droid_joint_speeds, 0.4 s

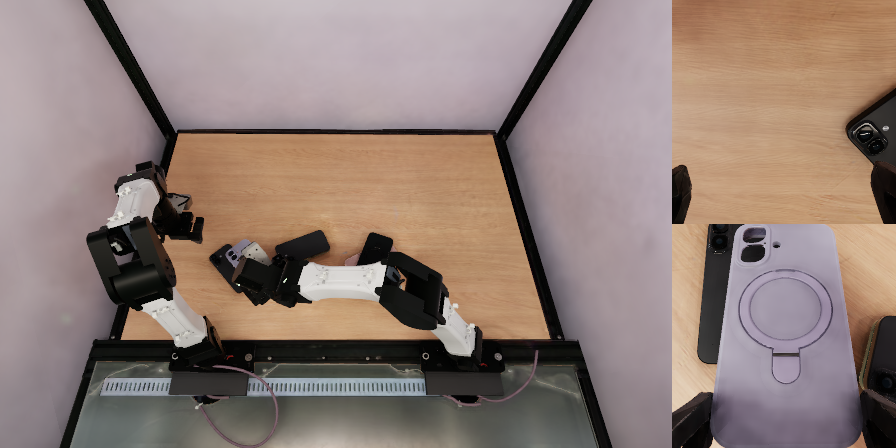R joints 76 123 92 -26 21 26, 191 193 73, 47 40 -79, 68 -73 4, 76. L joints 21 101 74 -64 -1 21, 290 416 87, -1 1 -100, -1 -100 -1, 93. Camera -162 10 962, 49 -1 -87, 0 -100 1

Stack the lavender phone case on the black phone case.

[-0.04, -0.36, -0.55, 0.18, 0.08, 0.06, 0.62, -0.09, -0.11, -0.18, 0.06, 0.02, -0.37, 0.00]
